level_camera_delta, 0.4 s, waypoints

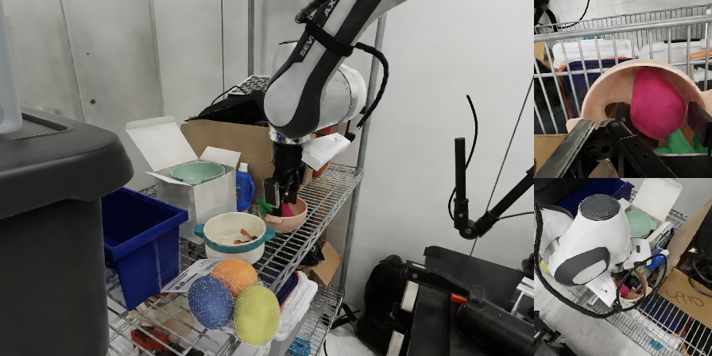R 51 303 599, 1 99 13, -58 11 -81, 60. Camera 365, 1 37 93, 100 -3 0

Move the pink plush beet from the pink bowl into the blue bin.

R498518504499499500501
